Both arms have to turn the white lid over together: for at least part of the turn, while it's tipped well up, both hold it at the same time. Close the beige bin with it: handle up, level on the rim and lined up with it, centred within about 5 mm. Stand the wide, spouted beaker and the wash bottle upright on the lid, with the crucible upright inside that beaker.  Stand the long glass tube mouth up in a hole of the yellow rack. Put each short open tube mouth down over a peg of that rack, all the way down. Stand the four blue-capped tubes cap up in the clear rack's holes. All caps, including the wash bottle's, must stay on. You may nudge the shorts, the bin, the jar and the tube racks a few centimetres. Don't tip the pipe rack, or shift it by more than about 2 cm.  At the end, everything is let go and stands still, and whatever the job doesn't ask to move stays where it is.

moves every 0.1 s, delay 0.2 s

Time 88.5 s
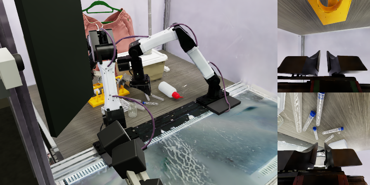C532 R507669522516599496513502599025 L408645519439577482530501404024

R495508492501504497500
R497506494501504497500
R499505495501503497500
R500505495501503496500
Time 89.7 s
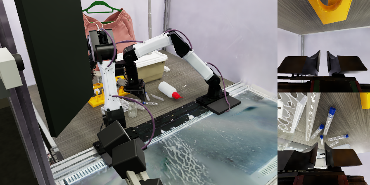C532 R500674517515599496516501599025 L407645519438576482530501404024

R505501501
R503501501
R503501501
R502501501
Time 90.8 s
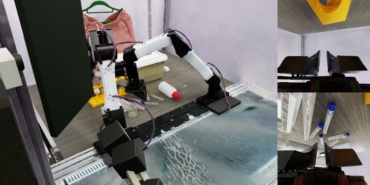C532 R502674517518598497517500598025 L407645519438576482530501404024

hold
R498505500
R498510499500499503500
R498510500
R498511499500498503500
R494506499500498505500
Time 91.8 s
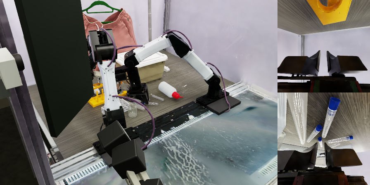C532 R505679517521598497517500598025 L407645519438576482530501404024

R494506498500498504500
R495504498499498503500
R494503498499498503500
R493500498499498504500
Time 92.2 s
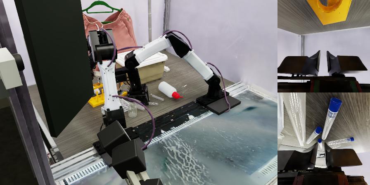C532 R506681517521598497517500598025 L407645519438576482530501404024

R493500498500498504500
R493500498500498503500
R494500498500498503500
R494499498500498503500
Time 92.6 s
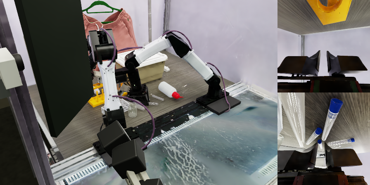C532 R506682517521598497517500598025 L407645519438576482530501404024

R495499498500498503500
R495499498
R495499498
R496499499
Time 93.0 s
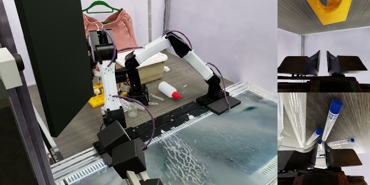C532 R505682517520598497516500599025 L407645519438576482530501404024

R497499499
R497499499
R497499499
R497499499
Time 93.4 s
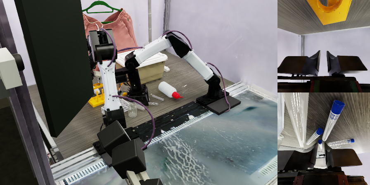C532 R505682517520598497515500599025 L407645519438576482530501404024

R497499500
R498499500
R498499501
R498499501
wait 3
R500499501500501500493 L507502494503493495500
R500499501500501500493 L515505487505487490500
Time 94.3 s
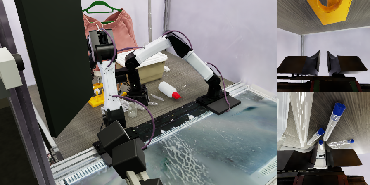C532 R505682517519598497515500599025 L407645519438576482530501404024

R500499501500501499486 L520506485507481486500
R502499500500501499488 L522504486509477484500
R502499500500501499490 L522503489510475483500
R502499500499501499494 L523507488509474482500
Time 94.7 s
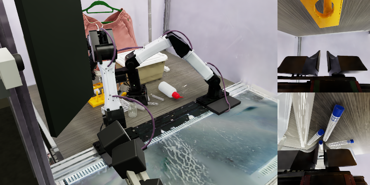C532 R504682517518598498515500599014 L411646516445581480538503408024

R504490501500501497495 L523511486507474480507
R505481501500501496495 L522512484507473479507
R502474501500501497490 L521511485507472479507
R502470502500500497490 L522509487507472479500
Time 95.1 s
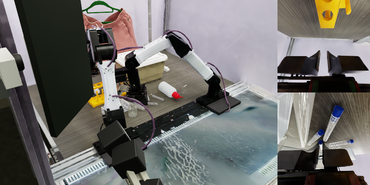C532 R503681517517599498515500599011 L417645515460590481557507418028

R504475502500501499490 L522506490507473479500
R506480502501501501490 L523505491507474479500
R494482499502502507490 L522504492507475480500
R480481496504502513490 L521504493507477481500
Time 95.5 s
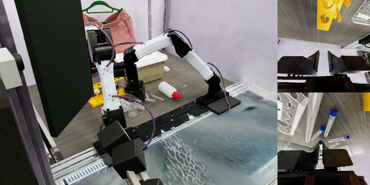C532 R500675516513599497515501599011 L422645511482597483577503436032

R476485497504502514490 L518501496506481484500
R470483493506502518490 L517498497507481484500
R465479491507502523490 L518495497508479483500
R460474490508502527490 L519492496510477482500
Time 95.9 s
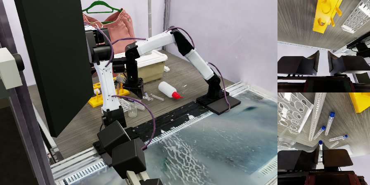C532 R495671515503600498518501598011 L426647509497599485587495451032

R459471490508502530490 L520489496511475481500
R460474491508502530490 L522486496512475481500
R460478493509503530490 L524487496511475480500
R458480493509503530490 L525490495510476479500
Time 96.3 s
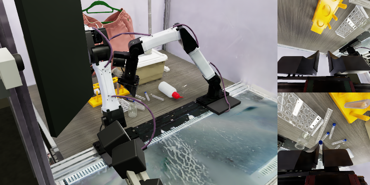C532 R485663511476597503518501598011 L428645508512599495594488468032

R457478493509504531490 L524492496509476478500
R457477493508504532490 L523492497509475478500
R457474493508504533490 L522490500510475479500
R457473493508504534490 L521488501511475479500
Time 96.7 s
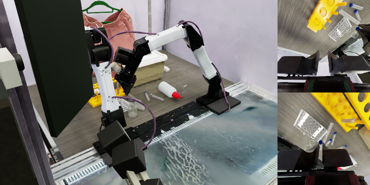C532 R477659508456589509519500598012 L433643505524597505596477485032

R457471493507505535490 L519487504512475480500
R459472493507504536490 L518486505513475480500
R460471493508504536490 L516486506513475480500
R462471493508504537490 L515485507513476479500
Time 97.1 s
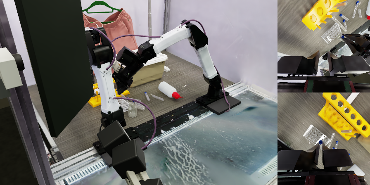C532 R468656505434574514521500598012 L437642502536592518593463504032

R463469492508504537490 L514484508513476479500
R467474492508504536490 L513483509512476479500
R470478493508504533490 L512483509512476479500
R477485496507504525490 L508485510511482484500
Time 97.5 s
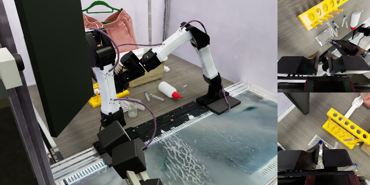C532 R460653502416552518522501598012 L441639500543584533584449521032

R482498497506504518490 L506487509509486487500
R488509499506503512490 L504490509508490490500
R492514499505503508490 L504492507507491491500
R494517498505502506490 L503492505507492491500
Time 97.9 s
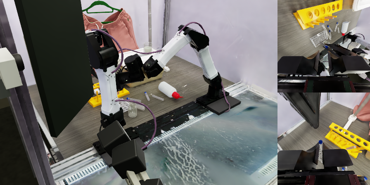C532 R453647500407528522524503597012 L443637500545577545573439532032

R495517497505502505490 L502492505507492492500
R496517497505502505490 L501491505507493492500
R497519497505502505490 L502492505506493492500
R499517498505502503490 L501492506506495493500
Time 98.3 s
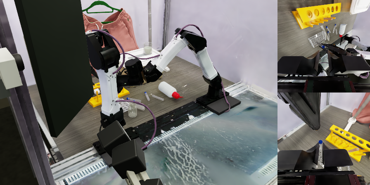C532 R452649499405523523524503597012 L444637499546575548569436535032

R500515499504502502490 L501493506506496494500
R501512500504501501490 L501493507506497495500
R501511500503501500490 L501493506506497495500
R502513500503501499490 L501493506506497495500
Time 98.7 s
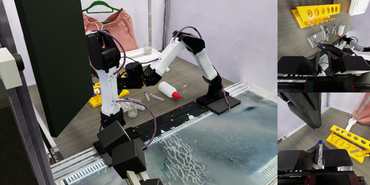C532 R451650498405519524525503597012 L444637499546574549566435536032

R502514500503501499490 L500493506505498496500
R502514500503501499490 L501495505504499497500
R502512500503501499490 L501497504503500498500
R501506500 L500498502
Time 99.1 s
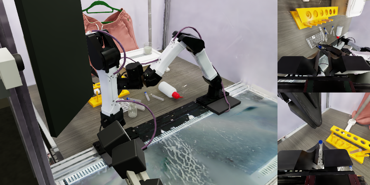C532 R451651498405518524525502597012 L444636500547571553564432536032

hold
R499495500
R499496500
R499497500
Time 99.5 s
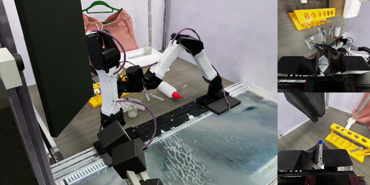C532 R451654498405519525526499597012 L445635501548569555562430534032

R499497500
R499497500
R499497500
R499498500
R499498500
R499498500
R499500499
R499503499
R499504499
R499506499
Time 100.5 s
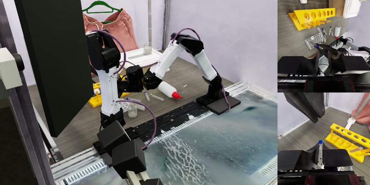C532 R451654498405519526526499597012 L445635501548569555563430534032

R499507499
R499509499
R500511499
R500512500
R500512500
R500512500499499500490
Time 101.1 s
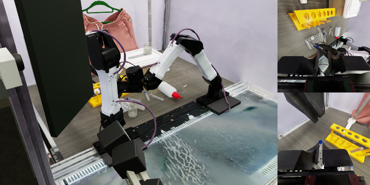C532 R451654498405518526526500597012 L445635501548569555563430534032

R501516500
R501519500
R501520500
R502522500
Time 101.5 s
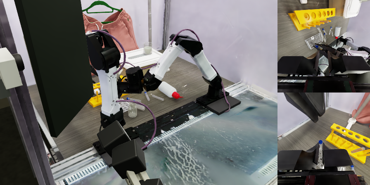C532 R451655498405517525526501597012 L444635501548569555563430534032

R502521500
R503523501
R504527501500499496490
R505528501501499495490
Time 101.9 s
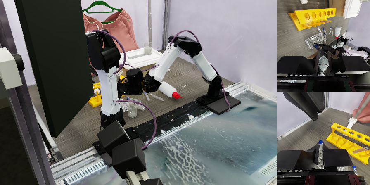C532 R450656498404515525526502597012 L444635501547569554563430534032

R505528501501499494490
R505528502502499494490
R506527502502499493490
R506527502502499493490
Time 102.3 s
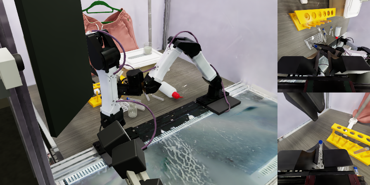C532 R450656498404514525526503597012 L444635501547569554563430534032

R506528502502499493490
R506527502502500493490
R506527503502500493490
R506526502502500492490
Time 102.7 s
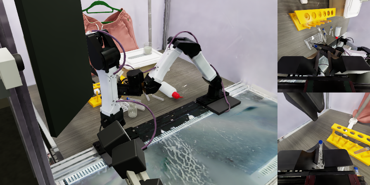C532 R450656498404513525526504597012 L444635501547569554563430534032

R506526502503500491490
R506524502503500491490
R506524502503500491490
R505524502502500492490
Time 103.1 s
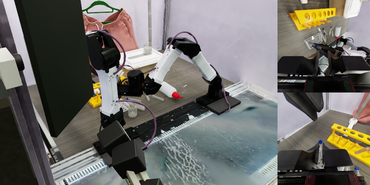C532 R450656498404511525526505596012 L444635501547569554563430534032

R505524502503500492490
R505524502503500492490
R506523502503500491490
R506523502503500491490
R506524502503500491490
R506524502503500491490
R506524502503500491490
R500500500500500500490
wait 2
R500502500
R501500500
R501498500501500497490
R502499501502500494490
R503501501503500491490
R502495500503500491490
R501491500503500491490
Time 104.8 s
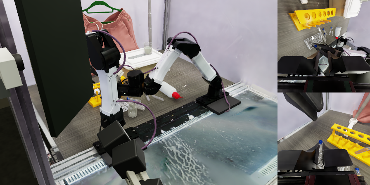C532 R450656498404511526526505596012 L444635501547569554563430534032

R502493500502500493490
R501491499501500496490
R501491500
R501491500
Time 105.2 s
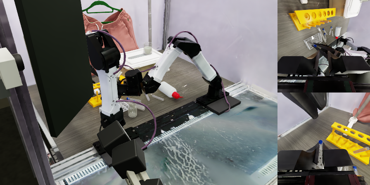C532 R450658498405517526526501596012 L444635501547569554563430534032

R501491500
R501491500
R501491500
R501491500
R501491500
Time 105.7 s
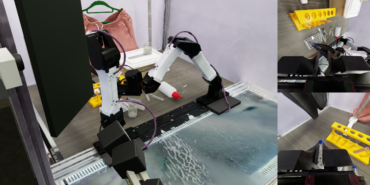C532 R450658498405517526526500596012 L444635501547569554563430534032

R501491500
R500491499
R499491499
R498491499499500503490
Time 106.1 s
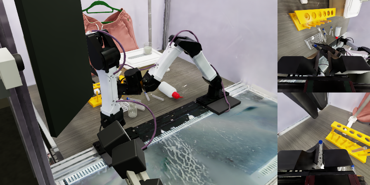C532 R450658498406521526526498596012 L444635501547569554563430534032

R497492498499500503490
R497492498499500503490
R497492499499500503490
R498493499499500503490
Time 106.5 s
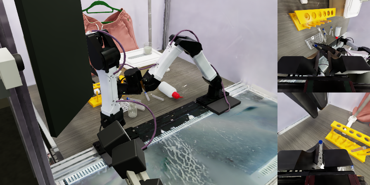C532 R451658498406521526526497596012 L444635501547569554563430534032

R498492498499499503490
R498493498499500503490
R498493499499500503490
R498493499499500503490
R498493499499500503490
R498493499499500503490
R498493499499500503490
R498493499498500505490
R497493498497500507490
R498497499497500507490
R500503499497500506490
R502510500498500504490
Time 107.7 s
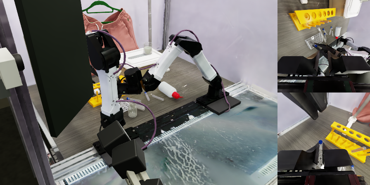C532 R450656498405519526526499596012 L444635501547569554563430534032

R502514500
R501515499
R501518499500500500490
R501519499
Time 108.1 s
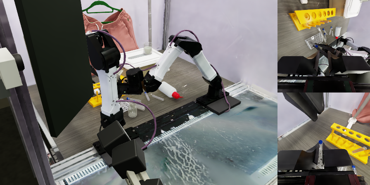C532 R450656498405516526526502596012 L444635501547569554563430534032

R502522500
R503522500
R503522500501500496490
R504522500501500496490
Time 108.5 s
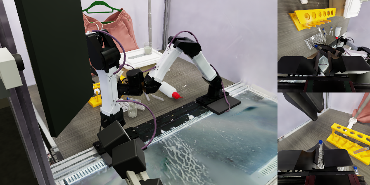C532 R450656498404513526526503596012 L444635501547569554563430534032

R504522500501500495490
R504522500501500495490
R504522500501500495490
R504521500501500495490
R504521500502500495490
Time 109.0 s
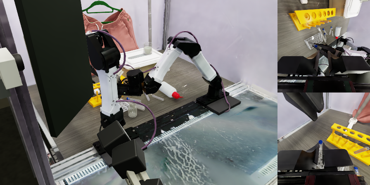C532 R450656498404513526526504596012 L444635501547569554563430534032

R504521501502499494490
R504520501502499494490
R505520501502499493490
R505520501502499493490
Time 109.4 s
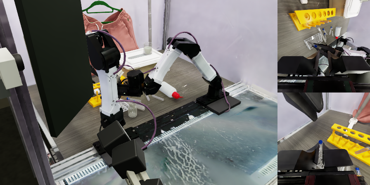C532 R450656498404511526527505596012 L444635501547569554563430534032

R504518500502499494490
R504518500502499494490
R504518501502499494490
R504518500502499494490
R504518500502499494490
R504518500502499494490
R504518501502499494490
R504518500502499494490
R504518500502499494490
R504518500503499493490
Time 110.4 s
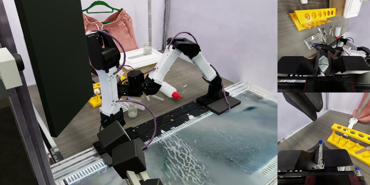C532 R450656498404511526527506596012 L444635501547569554563430534032

R503514500503499494490
R502511500503499495490
R501507499502499496490
R500504499502499496490
R500501498502499497490
R499497498502499498490
R499497498502499498490
R499498498502499498490
R499498498502499498490
R499498498502499498490
R499498498502499498490
R499497498502499498490
R499498498502499498490
R499498498
R500498499
R500498499
R500498499
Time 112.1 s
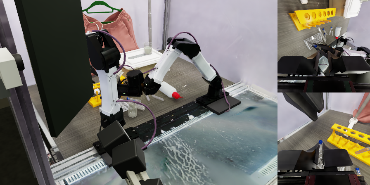C532 R449656498404512526527505596011 L444635501547569554563430534032

R500498499
R501498499
R501495499
R501493499
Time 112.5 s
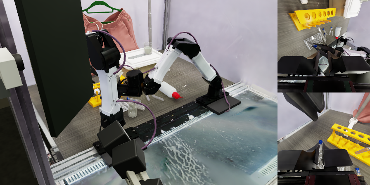C532 R449656498404512526527504596011 L444635501547569554563430534032

R501490498
R501487498500499502490
R500482498499499504490
R500482498499500505490
R500482499498500505490
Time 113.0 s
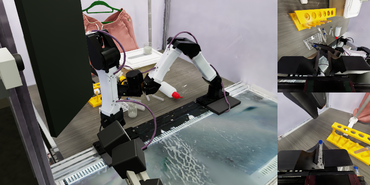C532 R450658498404515526526502597011 L444635501547569554563430534032

R499482499498500505490
R499482499498500505490
R499482499498500505490
R499483500498500505490
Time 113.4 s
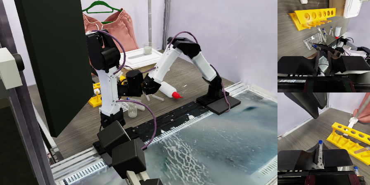C532 R450658497404515525526501597011 L444635501547569554563430534032

R499484500498500505490
R499484501498501505490
R498485501498501505490
R497485501498501505490
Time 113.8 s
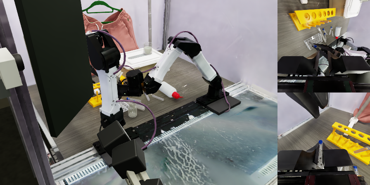C532 R450658497404516525525501597011 L444635501547569554563430534032

R497485501498501505490
R497485501498501505490
R497485501498501505490
R497486501498501505490
R497486501498501505490
R497488501498501504490
R497491500499501504490
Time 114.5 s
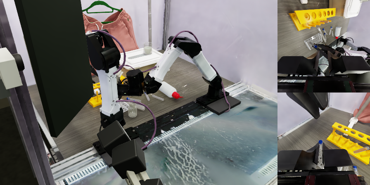C532 R450656497404515524525501597011 L444635501547569554563430534032

R498494500
R498496500
hold
hold
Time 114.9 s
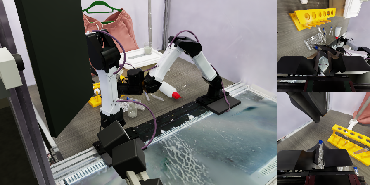C532 R450654497404512524525504597011 L444635501547569554563430534032

hold
hold
hold
hold
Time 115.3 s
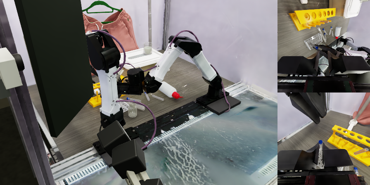C532 R450654497404512524525504597011 L444635501547569554563430534032

hold
hold
hold
R500503500
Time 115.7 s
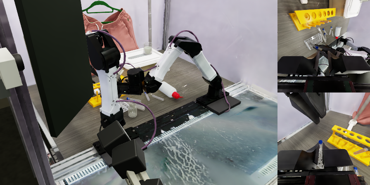C532 R450653497404511525526504597011 L444635501547569554563430534032

R500504500
R500504500
R502507501500499498490
R503509501500499497490
R504511501501499496490
R505513501501499495490
R505512501501499495490
R505513501501499495490
R505512501501499496490
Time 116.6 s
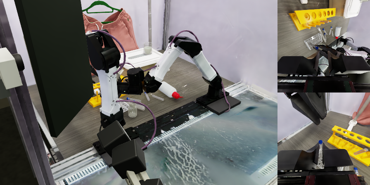C532 R450653497404511525525504597011 L444635501547569554563430534032

R504511501500499496490
R504511501500499496490
R504511501500499496490
R504510501500500496490
R504509502
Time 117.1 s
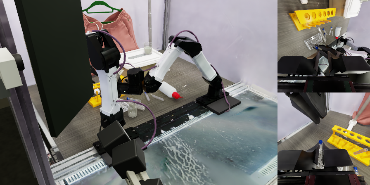C532 R450654497404512525525503597011 L444635501547569554563430534032

R503507502
R502503501
hold
R500497500
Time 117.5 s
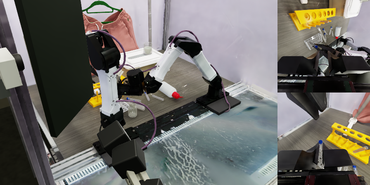C532 R451656497404515525526501597012 L444635501547569554563430534032

R500498500
R500497500
R500497500
R499497500
